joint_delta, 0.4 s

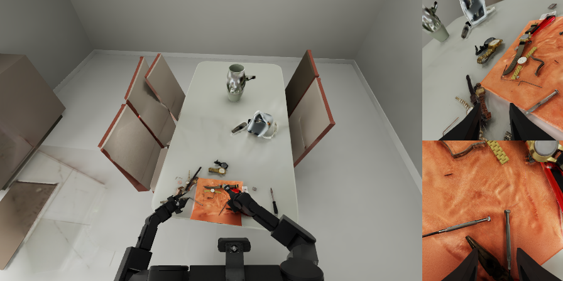R joints -33 21 54 -94 -37 -10 74, 431 -39 44, 29 27 -92, 68 -73 -1, 37. L joints 7 -37 -12 92 0 -37 4, 452 225 99, 70 -65 -29, -69 -53 -50, 29. Camera -53 43 1200, 64 3 -77, 1 -100 -3

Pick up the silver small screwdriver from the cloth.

R481506528509482484483501 L583445424458383443651501
